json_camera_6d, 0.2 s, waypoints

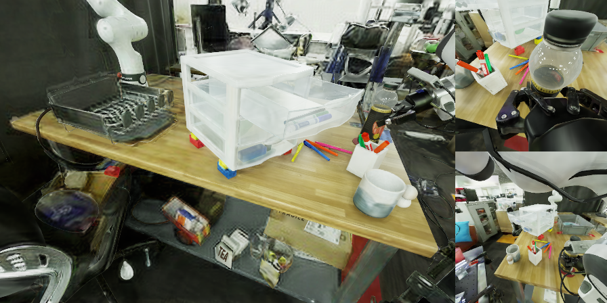R 537 -117 808, -84 37 40, 16 -53 83, 68. Camera 450, 2 -83 -56
{"arm": {"position": [0.537, -0.117, 0.808], "rotation": [-0.518, -0.762, -0.388, 0.161, -0.533, 0.831], "gripper": 0.068}}

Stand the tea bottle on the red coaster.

{"arm": {"position": [0.539, -0.115, 0.815], "rotation": [-0.523, -0.754, -0.398, 0.162, -0.546, 0.822], "gripper": 0.083}}
